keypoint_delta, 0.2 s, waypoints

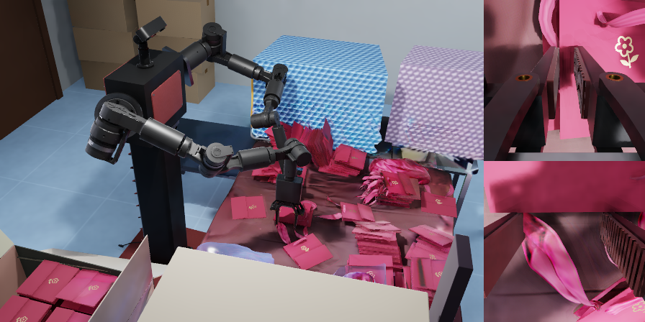R 174 1258 1402, -1 100 -2, 96 0 -28, 63. L 229 1242 1536, 28 92 -26, -27 -18 -94, 13. Camera 1280, 0 56 83, 100 0 0

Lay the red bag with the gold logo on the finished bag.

R502500503496500502505501500 L502500502501500503498499495
